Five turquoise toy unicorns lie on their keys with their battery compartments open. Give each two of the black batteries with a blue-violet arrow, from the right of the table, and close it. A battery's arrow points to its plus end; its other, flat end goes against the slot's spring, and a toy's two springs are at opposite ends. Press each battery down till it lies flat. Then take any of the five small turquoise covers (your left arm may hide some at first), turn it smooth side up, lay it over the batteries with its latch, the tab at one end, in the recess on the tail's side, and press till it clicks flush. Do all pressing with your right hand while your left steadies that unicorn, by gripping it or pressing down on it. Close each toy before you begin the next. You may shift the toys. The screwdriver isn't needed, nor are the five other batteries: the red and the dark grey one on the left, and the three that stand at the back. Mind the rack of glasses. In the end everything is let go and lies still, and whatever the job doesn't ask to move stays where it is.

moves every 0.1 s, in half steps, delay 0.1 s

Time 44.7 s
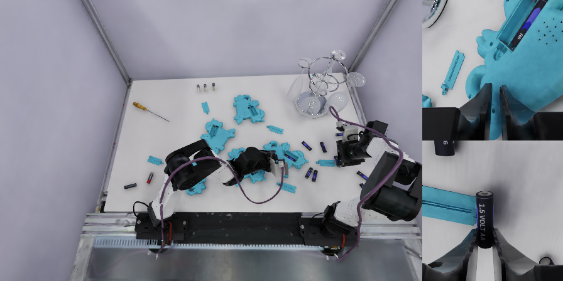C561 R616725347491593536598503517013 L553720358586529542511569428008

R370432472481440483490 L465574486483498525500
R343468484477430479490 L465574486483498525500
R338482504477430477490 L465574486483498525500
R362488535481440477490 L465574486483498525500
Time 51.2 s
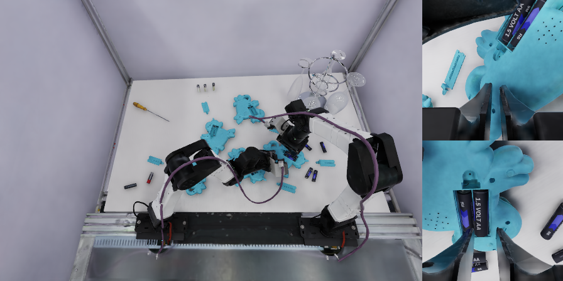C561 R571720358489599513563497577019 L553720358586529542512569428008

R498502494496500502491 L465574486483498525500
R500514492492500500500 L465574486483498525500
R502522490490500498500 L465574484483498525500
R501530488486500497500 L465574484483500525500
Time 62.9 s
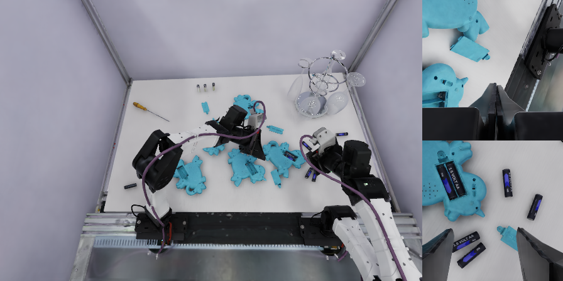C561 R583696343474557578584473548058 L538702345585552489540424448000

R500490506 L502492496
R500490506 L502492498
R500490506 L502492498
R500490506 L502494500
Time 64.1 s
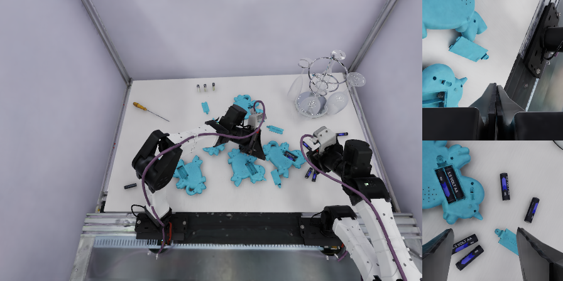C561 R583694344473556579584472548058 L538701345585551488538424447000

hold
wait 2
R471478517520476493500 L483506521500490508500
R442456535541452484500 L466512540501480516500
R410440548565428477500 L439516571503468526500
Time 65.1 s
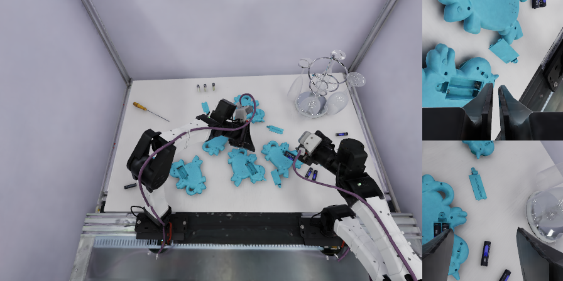C561 R567684352445531578555443561058 L527704358578562505557431456022

R381450530601420469500 L379512650513440551508
R389456519601424473500 L375520646511440556505
R395456513603430477500 L373532644507440558500
R400468507599434481500 L369546639501440560500
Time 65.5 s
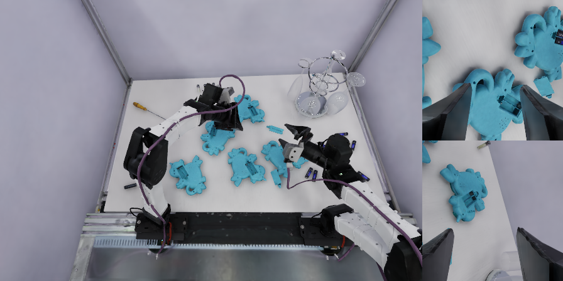C561 R550681360422513561523415548058 L512701380561573532579447470046

R404480503595438483500 L364550635497440562500
R418500502576448488500 L362544633497440562500
R432514505560458491500 L360538631497440562500
R454494500544472496500 L366544635501440558500
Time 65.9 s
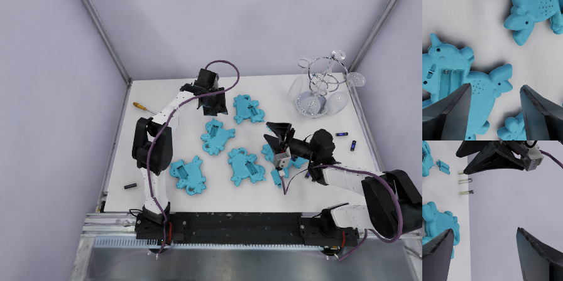C561 R537686364408505539505403523058 L496704402532582547594468491046

R472478495532484500500 L368550637503440556500
R485470487522490501500 L393576607500446550500
R491482486512494501500 L416596576496452544500
R493492488506496500500 L441602529492466534500
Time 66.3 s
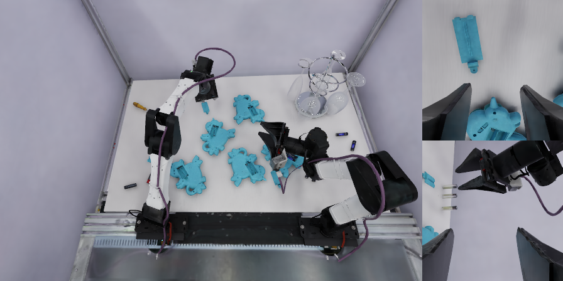C561 R533685365405501532503400509058 L482709423504583555598487513046

R494496490 L460592506491478524500
R496500492 L470558497495484518500
R498500494 L478538499497488514500
R500502496 L482528503499490512500
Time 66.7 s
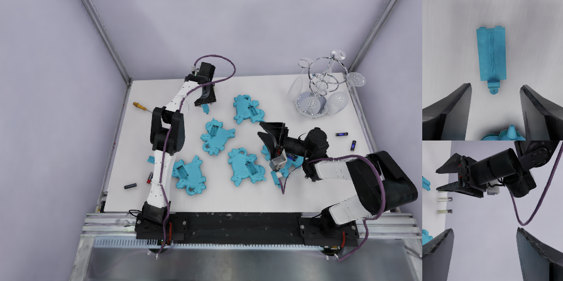C561 R532684364405500530502400506058 L478719425493585552598496521046

R502504498 L484526503498490510500
R502508498 L484526503498490510500
R502510498 L484526503498490510500
R502510498 L486526503498492510500
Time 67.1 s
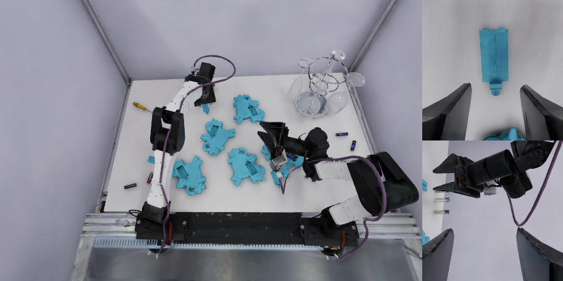C561 R532683364405499530503400505058 L478719425491585552597497522046

R502510498 L490520500498494508500
R502510498 L494506502
R502508498 L498494502
R502508498 L500490502
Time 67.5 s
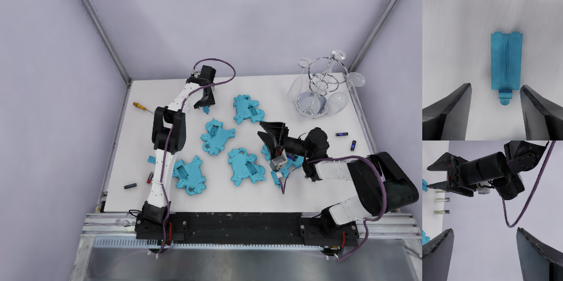C561 R532683364405499530503400506058 L475724425485585550597502526046

R502506498 L502490502
R500504500 L502490502
R500502500 L502490502
L502494500
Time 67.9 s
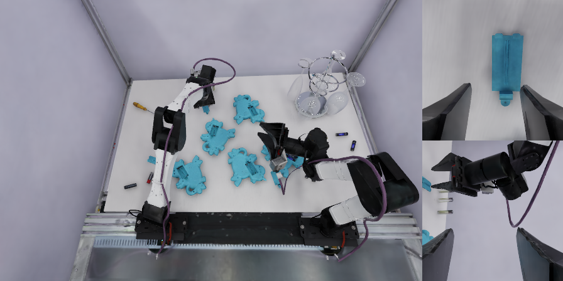C561 R532684363405500530502400507058 L475723425485585551596502526046

L502496498
hold
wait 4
L515502487498504496490
L529508475498506494490
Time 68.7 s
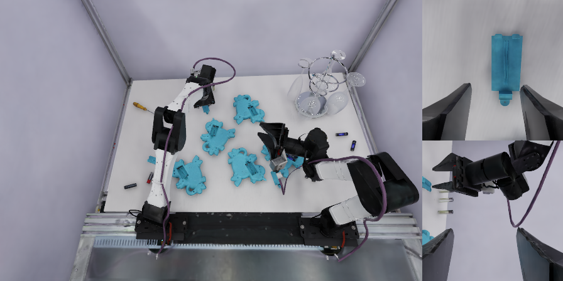C561 R532684363405500530502400507058 L475723425485585551596502526045

L527516477498506494493
L525522479500506496500
L520512495504504494500
L512506503508500494500
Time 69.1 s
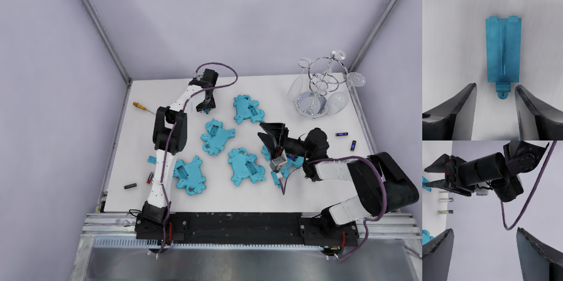C561 R532684363405500530502400507058 L477727422486587548597503524036

L508500506508500494500
L508500504506500496500
L508494504506500496500
L506494504504500496500
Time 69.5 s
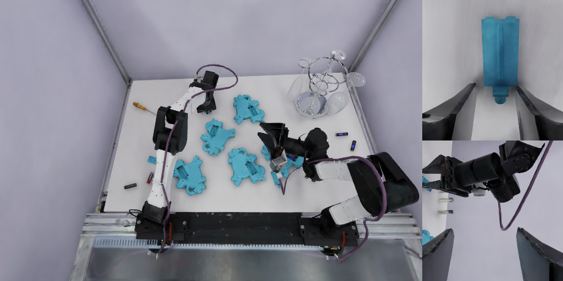C561 R532684363405500530502400507058 L478729422486586549597502524036

L506494502
L506494502
L506494502
L506494502
L506494502
L506494500
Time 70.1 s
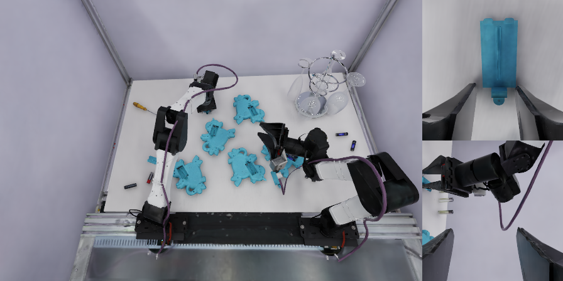C561 R532684363405500530502400507058 L478729422487586549597501524036

L504494498
L502494498
L502494500
L502494500
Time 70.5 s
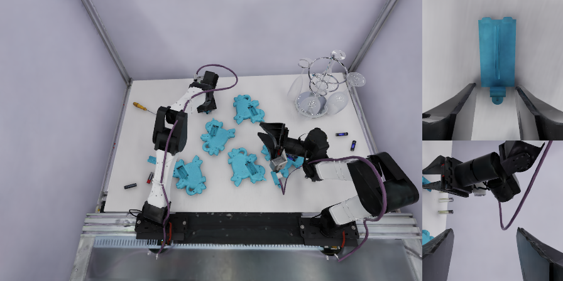C561 R532684363405500530502400507058 L478729422487586550597500524036

hold
hold
hold
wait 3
L500500500500500500464
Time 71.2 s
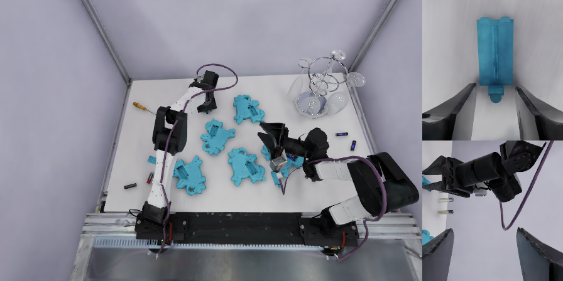C561 R532684363405500530502400507058 L479728422488586550597500524036

L500500500500500500464
L500500500500500500476
L500500500500500500488
L500500500500500500488
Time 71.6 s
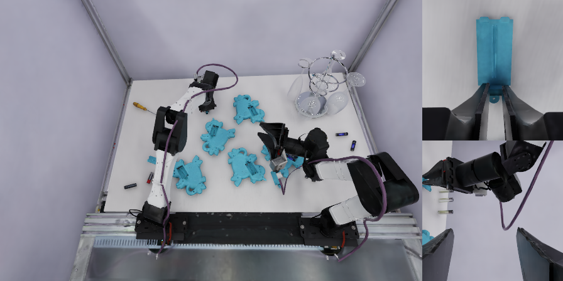C561 R532684363405500530502400507058 L479728422488586550597500524013

L500500500500500500488
L504478500500500498490
L508456498500502496490
L524416501509500472490
L540378506517500447490
L557344485526502415490
L568330465531504390490
